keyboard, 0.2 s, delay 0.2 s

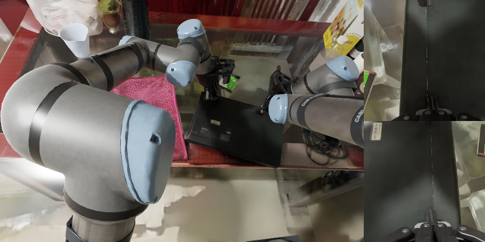R 332 708 466, -40 91 13, 29 0 96, 0. L 173 709 515, 40 91 -12, -30 1 -95, 0. Camera 762, 5 86 51, 100 -6 0

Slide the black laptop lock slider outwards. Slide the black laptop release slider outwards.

R> f1 L> f1
